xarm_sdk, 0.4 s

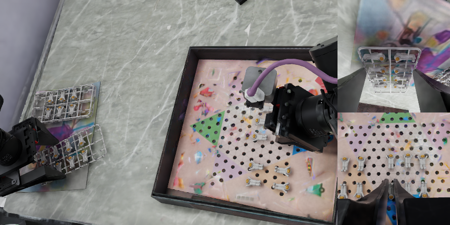R 272 -40 34, 4 84 -54, 100 -5 0, 10. L 198 405 28, 0 3 -100, 86 51 2, 76. Camera 2 -200 718, 36 44 -82, 21 -90 -39
right.set_servo_cartesian([272.0, -40.4, 33.5, -179.7, -57.6, 86.8])
right.set_gripper_position(101)
left.set_servo_cartesian([197.7, 405.4, 28.2, 178.8, -1.6, 121.0])
left.set_gripper_position(739)

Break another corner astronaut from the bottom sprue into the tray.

right.set_servo_cartesian([271.8, -40.3, 33.8, -179.7, -57.6, 86.8])
right.set_gripper_position(0)
left.set_servo_cartesian([196.6, 399.5, 23.4, 180.1, -0.1, 122.5])
left.set_gripper_position(349)
